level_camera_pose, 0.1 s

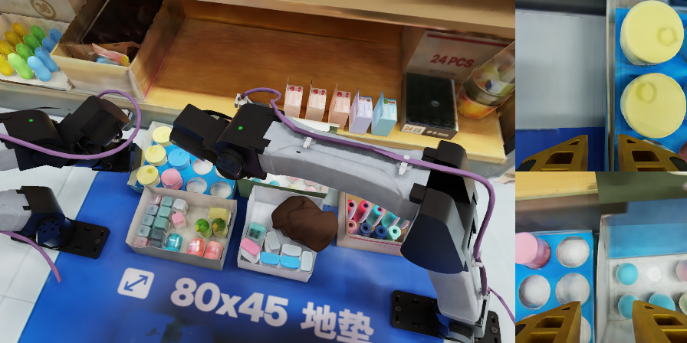R -22 562 345, 5 82 58, 97 9 -21, 29. L -278 632 376, 19 87 45, 98 -13 -16, 15. Camera 703, 0 88 47, 100 0 0
R494640336505582558597509479029 L430658344519587545598487484015

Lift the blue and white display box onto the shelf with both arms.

R494640336505581558597509479029 L432660345522587545597485482015
